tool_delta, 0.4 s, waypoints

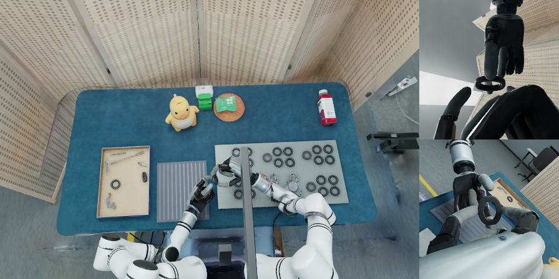R 28 1145 274, -87 34 -35, -48 -54 69, 37, tips 23 97 116, 18 129 142, -2 80 88, -16 86 79, -35 85 78. L 12 1154 264, 50 -63 59, 15 73 66, 53, tips -8 84 128, 4 128 154, 10 74 84, 22 85 73, 39 88 65. Camera 1342, 0 93 36, 100 0 0

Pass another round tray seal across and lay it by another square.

R503499477500500500498t500500500 L490501486500500501507t500500500i500500500
